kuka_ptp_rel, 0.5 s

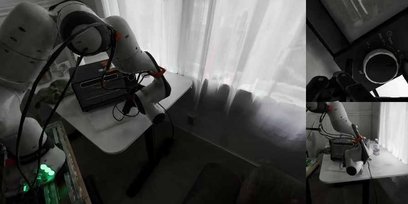R joints -12 45 6 -118 87 103 -40, 526 198 68, 14 98 -14, 55 4 83, 63. Camera 178 -563 647, 41 65 -63, 82 -57 -6

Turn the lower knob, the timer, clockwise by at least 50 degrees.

PTP_REL {A1 0.10, A2 0.14, A3 0.01, A4 0.12, A5 0.01, A6 0.06, A7 -0.05}
GRIP(58.3)
